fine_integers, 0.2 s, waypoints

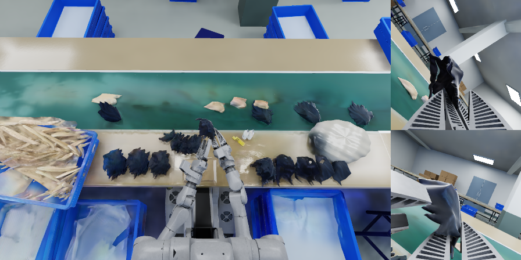R 610 -64 205, 95 32 -2, 30 -88 38, 17. L 528 -20 232, 93 -35 12, -28 -46 84, 43. Camera 53 55 1360, 44 -1 -90, -1 -100 1
60983,-6399,20471,20730,7686,21649,1733,52777,-1964,23231,15435,5184,14151,4317

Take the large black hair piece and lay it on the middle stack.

60977,-6391,20469,20734,7687,21649,0,53873,-2431,23359,15641,5166,14010,4332
